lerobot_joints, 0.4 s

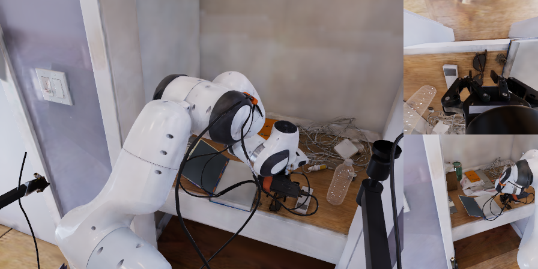R joints -12 38 -5 -110 12 157 -28, 633 -189 28, 16 0 -99, -2 100 -1, 59. Camera -269 -311 889, 75 35 -56, 43 -90 0
{"j1.pos": -11.8, "j2.pos": 38.3, "j3.pos": -5.1, "j4.pos": -109.8, "j5.pos": 12.5, "j6.pos": 157.2, "j7.pos": -27.6, "grip.pos": 68}

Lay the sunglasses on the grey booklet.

{"j1.pos": -12.3, "j2.pos": 39.3, "j3.pos": -4.5, "j4.pos": -109.0, "j5.pos": 12.5, "j6.pos": 158.1, "j7.pos": -27.1, "grip.pos": 2}
